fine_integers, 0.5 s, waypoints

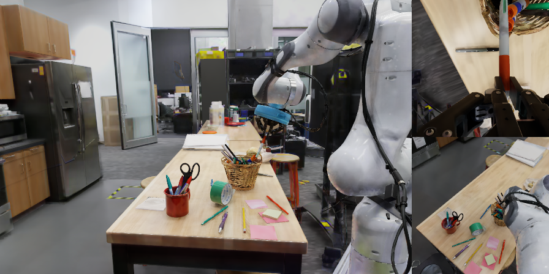R 482 -405 216, 37 -26 -89, 91 29 30, 10. Camera -50 657 421, 63 -76 -18, -77 -64 -1
48175,-40518,21649,16359,21131,372,994

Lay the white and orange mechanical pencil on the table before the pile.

47642,-40795,22874,16534,21379,297,23
